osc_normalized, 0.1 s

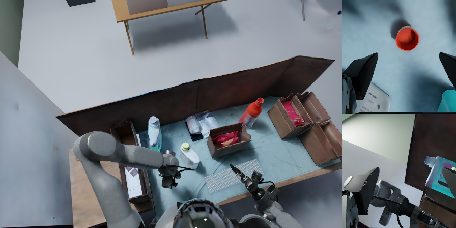R 281 -246 277, 69 64 35, 43 3 -90, 75. L 281 77 111, 0 0 -100, 17 98 0, 74. Camera 57 55 1307, 47 0 -88, -5 -100 -2

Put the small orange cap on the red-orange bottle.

[0.000, 0.000, 0.000, 0.000, 0.000, 0.000, -0.53, 0.009, -0.002, -0.081, -0.002, -0.004, -0.001, -0.54]
